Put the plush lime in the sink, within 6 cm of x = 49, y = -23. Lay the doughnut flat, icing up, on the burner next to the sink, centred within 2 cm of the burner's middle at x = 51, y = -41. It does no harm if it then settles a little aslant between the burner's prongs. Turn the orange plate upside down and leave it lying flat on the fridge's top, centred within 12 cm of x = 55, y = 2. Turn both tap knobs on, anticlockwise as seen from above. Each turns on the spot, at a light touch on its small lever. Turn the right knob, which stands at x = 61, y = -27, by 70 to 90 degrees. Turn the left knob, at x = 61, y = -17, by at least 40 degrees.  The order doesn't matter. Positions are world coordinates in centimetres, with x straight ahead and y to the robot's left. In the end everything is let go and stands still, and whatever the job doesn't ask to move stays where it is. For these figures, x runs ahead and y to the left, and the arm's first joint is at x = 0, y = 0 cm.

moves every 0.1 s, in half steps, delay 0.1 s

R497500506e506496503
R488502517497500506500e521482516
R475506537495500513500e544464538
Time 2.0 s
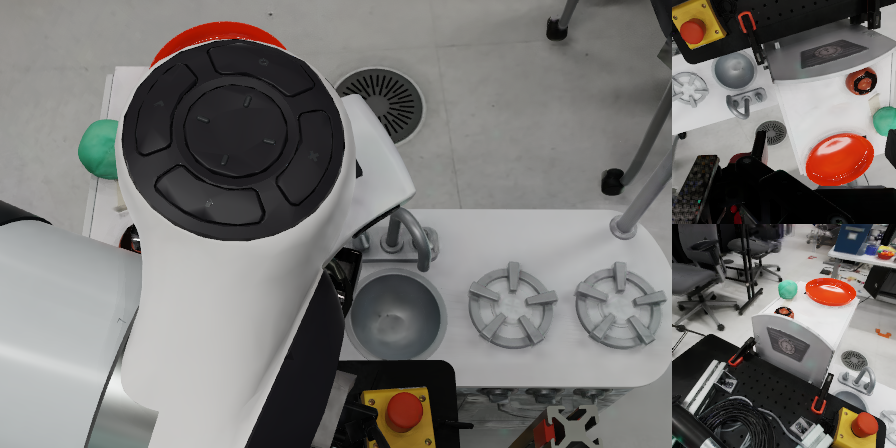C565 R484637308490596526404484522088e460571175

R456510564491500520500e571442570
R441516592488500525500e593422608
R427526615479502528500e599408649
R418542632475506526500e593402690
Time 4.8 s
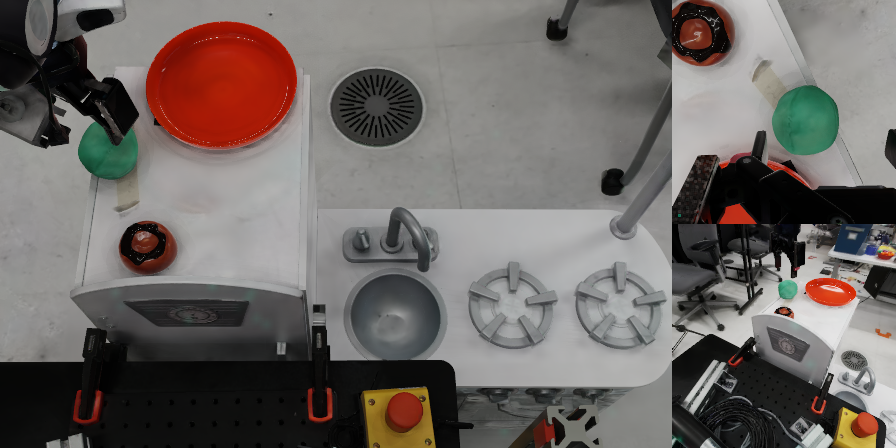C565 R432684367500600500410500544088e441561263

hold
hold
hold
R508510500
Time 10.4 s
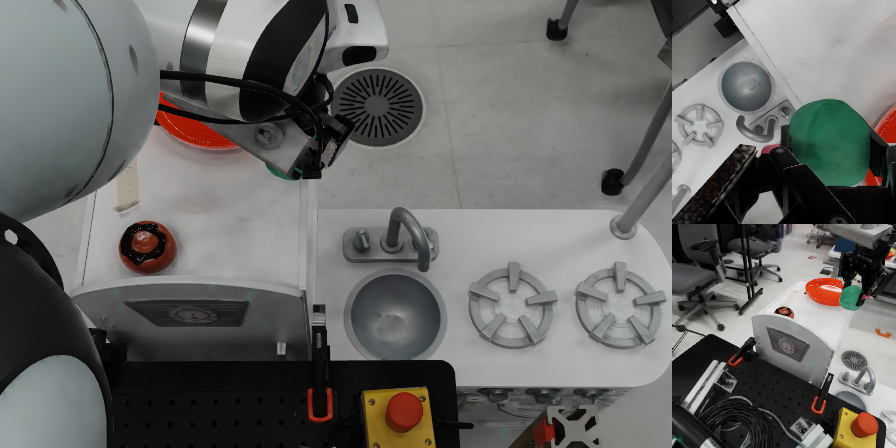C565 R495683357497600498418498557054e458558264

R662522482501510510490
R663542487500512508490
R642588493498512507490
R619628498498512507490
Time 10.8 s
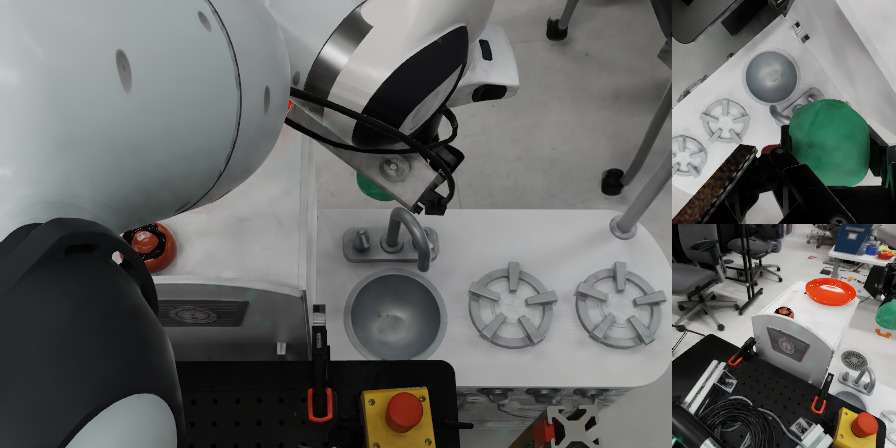C565 R519686352491600501423492563054e463561269

R575668504496510507490
R544692508494508505490
R519704515497508503490
R506708519499508501490
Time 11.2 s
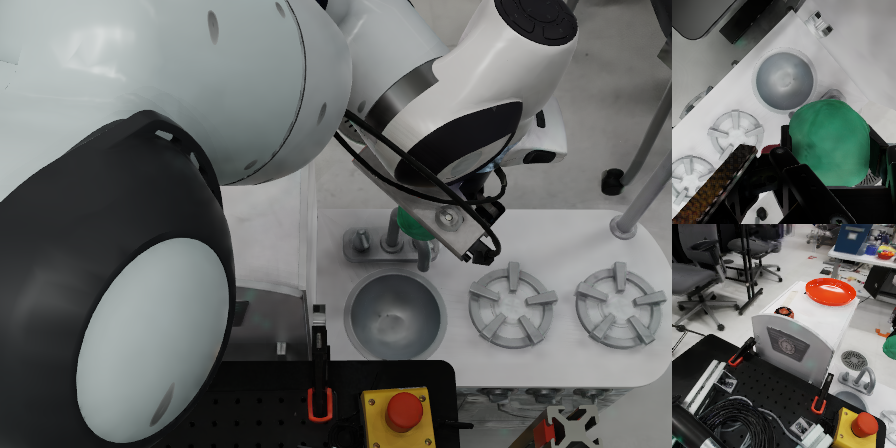C565 R525705349485599499427490568054e466570283

R501706516500508503490
R501702516501508504490
R502702514503508503490
R504702513504510504490
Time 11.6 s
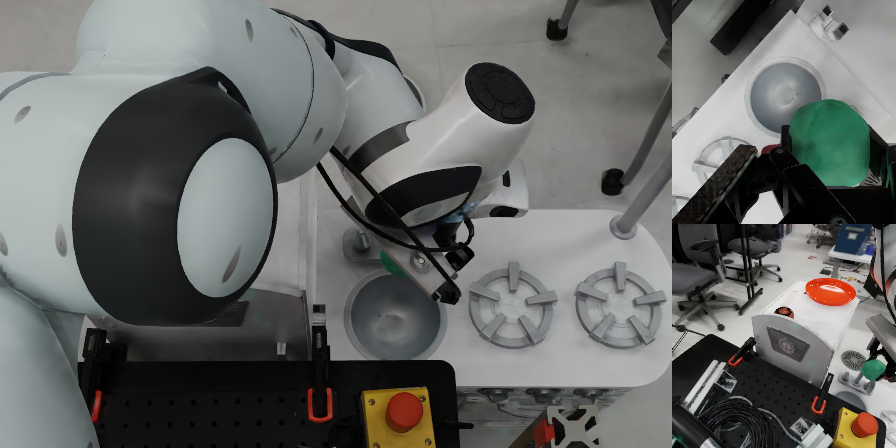C565 R521737349482598497431489572054e469588298

R502702511504510504490
R502704511504510504490
R508698512510508505490
R512694513514506503490
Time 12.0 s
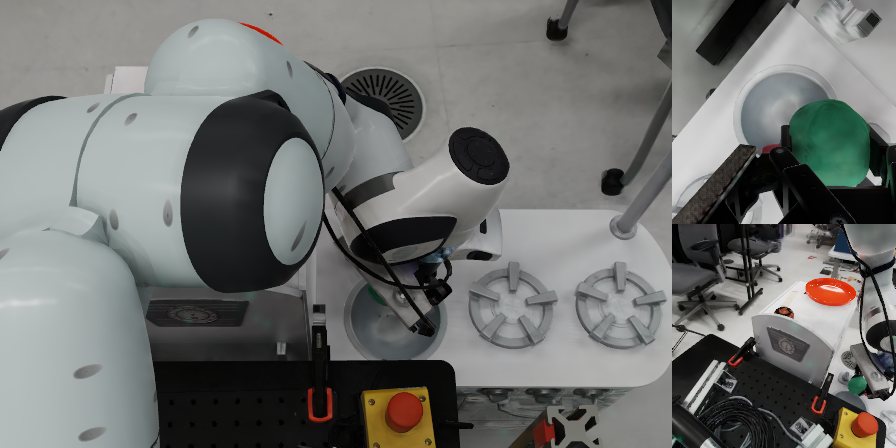C565 R518763348479598498435488575054e474607306

R519686512520506503490
R524678513523506504490
R525662512523506504490
R525648512523504504490
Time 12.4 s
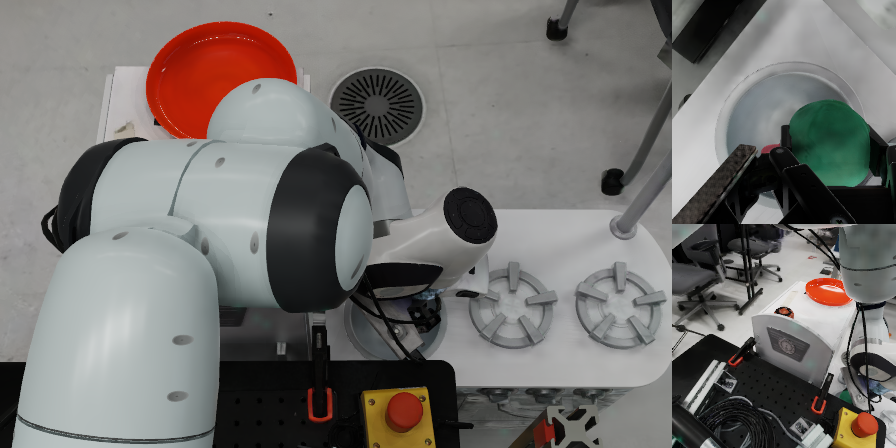C565 R518786349476597505436481575054e482625309

R522616512518504502490
R519590512516504499490
R517562512511504498520
R511544509509504497520
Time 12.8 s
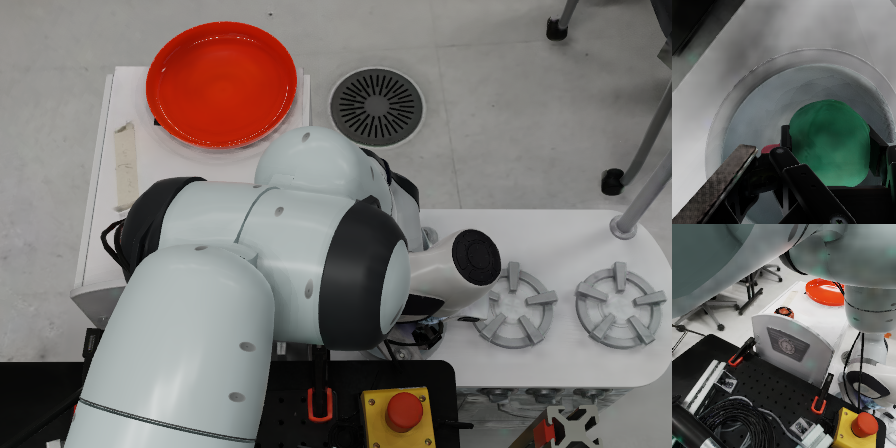C565 R520798349474596510437475573054e487636308

R510532505507504499520
R508526500506504497513
R509508495506506497500
R507490490506506497500
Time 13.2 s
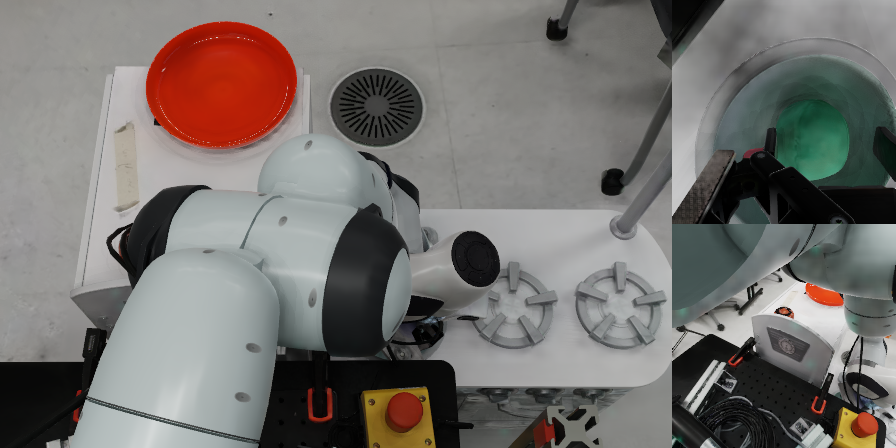C565 R520799351475596511437475573074e488637308

R497452494508514503500
R484416498510522507500
R470414509514536517489
R458424517518546525489
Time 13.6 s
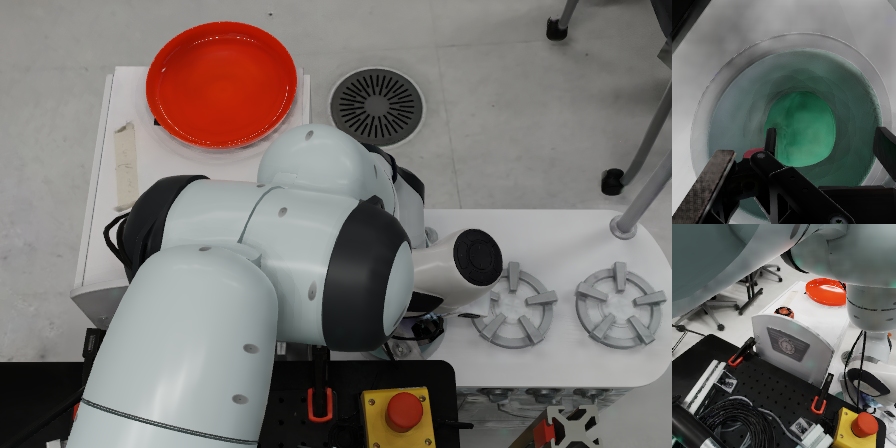C565 R519791354474595517443471577072e489632307

R450448522522552529484
R445468527522556532492
R447488531525550529487
R449502537525542526493
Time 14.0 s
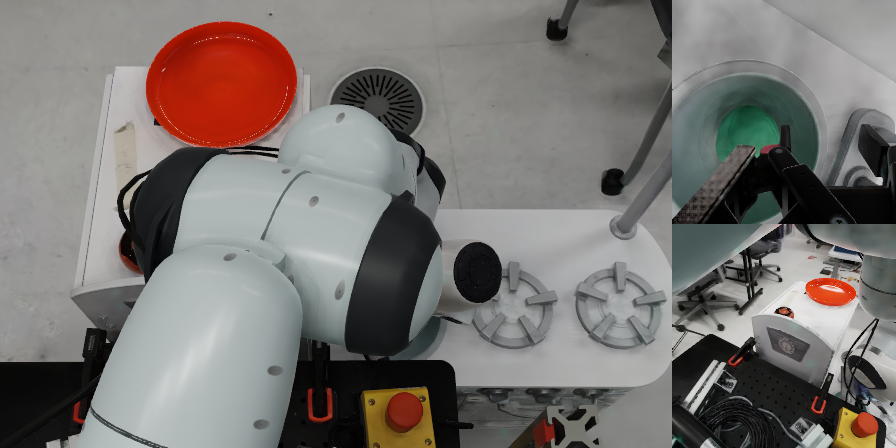C565 R513785360468589532466458584054e493625306

R462508530521530519492
R474514522517522515500
R488518511511514509500
R497520503507510504500
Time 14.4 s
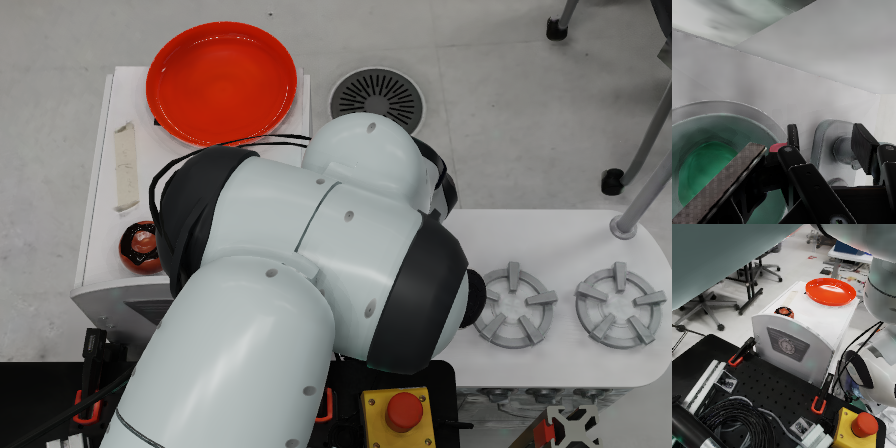C565 R506783366465583544483448584045e496625304

R501520499506508503500
R503520497504508502500
R504520496504506502500
R504520496504506502500
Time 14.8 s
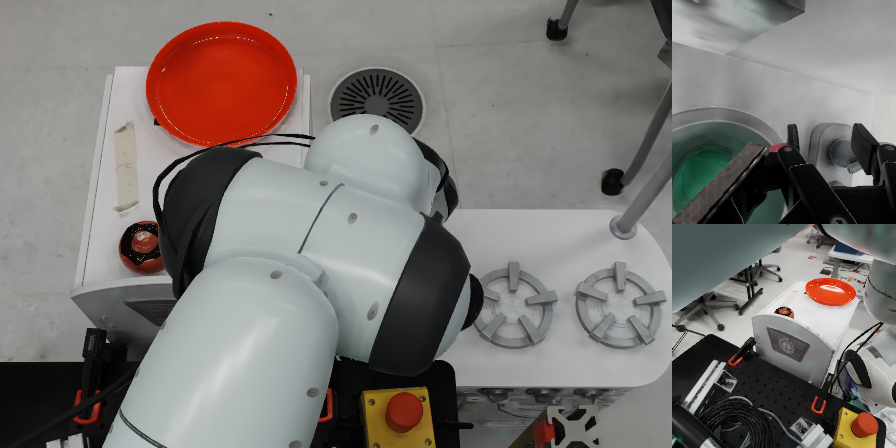C565 R506784366466582545484447583045e497626304

R506518495504504502500
R504514496
R503508500
hold
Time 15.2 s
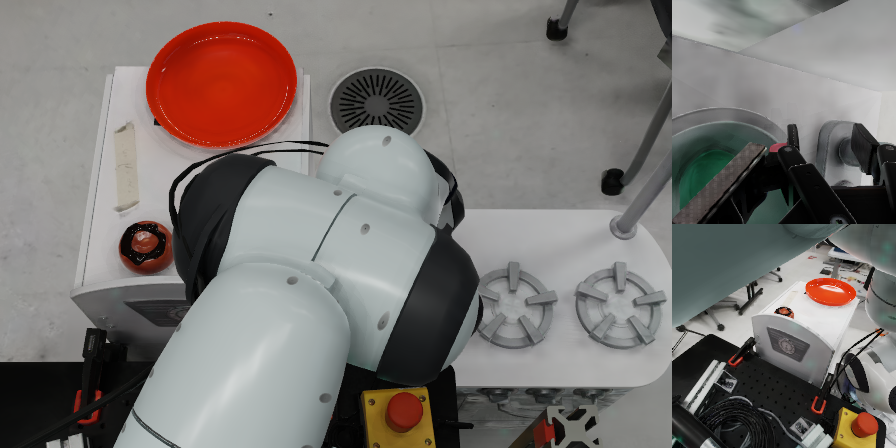C565 R507786365466581548486445583045e499628303

R497498503
R496496501
R497496500
R497498497
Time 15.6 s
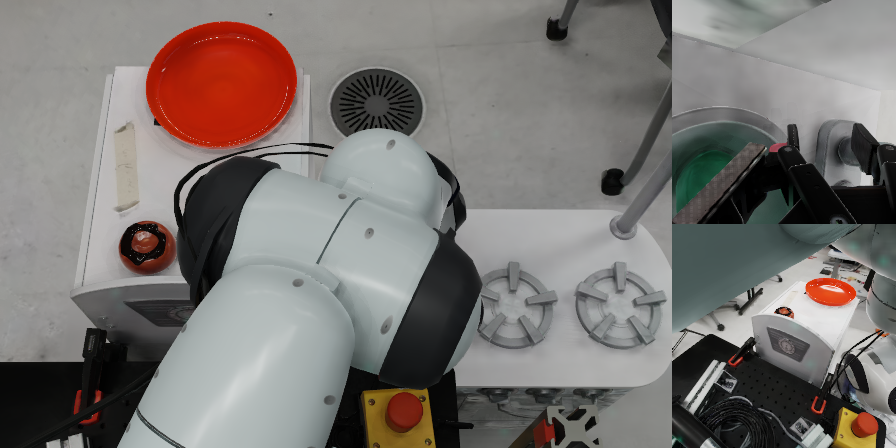C565 R506786366466581548487445582045e499628303

R500498497
R500498497
R500498497
R499498499
R500498497
R500500500
R501502504
R505506511
R509512522
R516518526497502497500
R519524526497504497500
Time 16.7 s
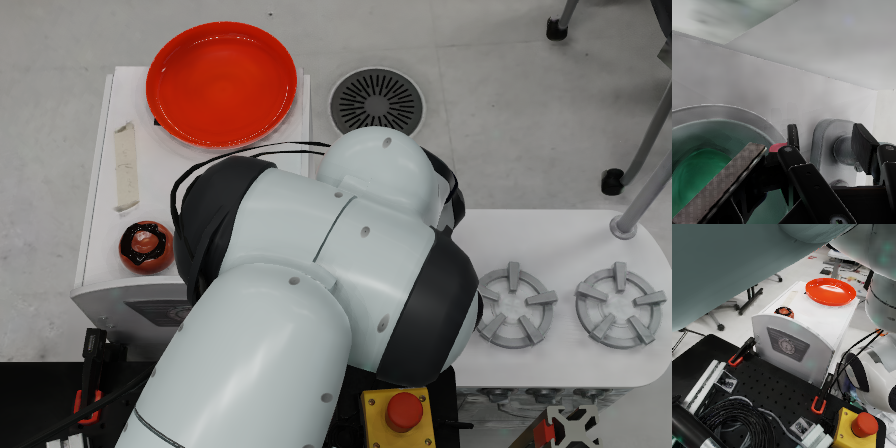C565 R507786368466581549486444582045e498629304

R523524519497506491500
R529524511496508487500
R535520508495510483500
R536516510495510480500
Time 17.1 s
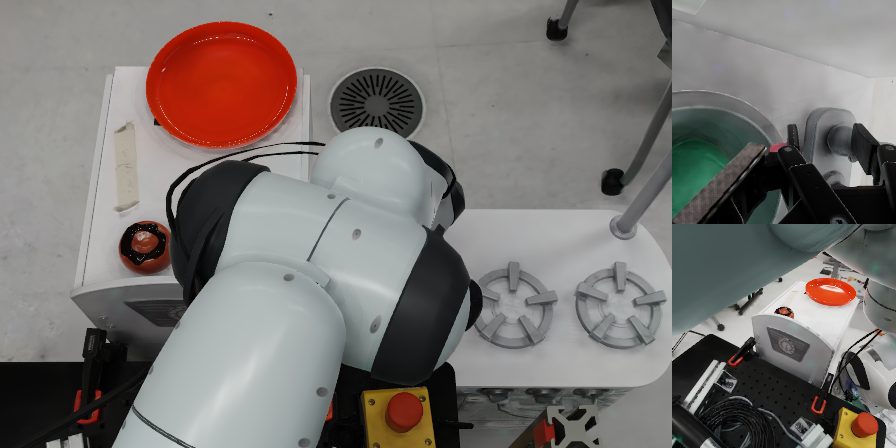C565 R510787371471582550486445582045e497631304

R535514511496510481500
R532514511496508481500
R528514507498506486500
R524516505498504489500
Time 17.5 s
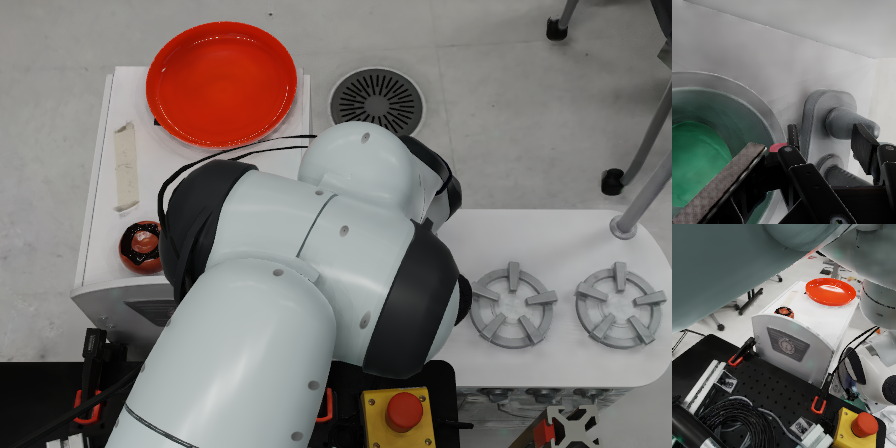C565 R513787372478584550485446583045e496631305

R516514496497502491500
R510512490497500497500
R499504473497496503500
R489498456494492508500
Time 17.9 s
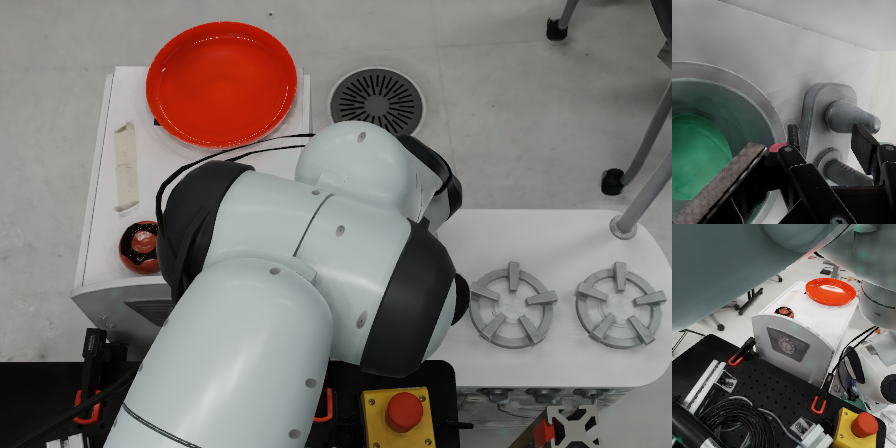C565 R514787372479584551485446583045e495631305

R491482435484478504500
R497462421475466499500
R508440421468458495500
R512426428462456492500
